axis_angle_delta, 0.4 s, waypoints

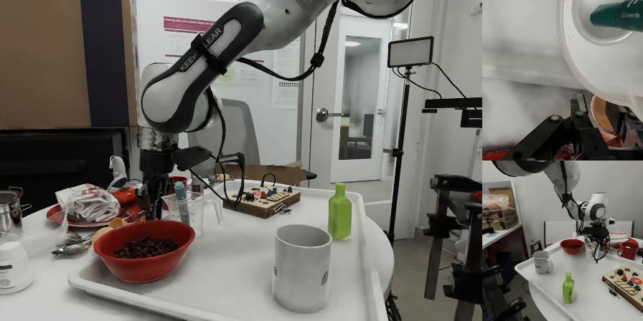R 778 27 30, 10 2 -99, -18 98 0, 22. Camera 337 519 276, 40 -90 -17, -91 -41 0

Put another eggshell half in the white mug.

position: 0.7 -0.1 -0.1; rotation: -0.02 -0.92 -0.40 0.8; gripper: 2.1
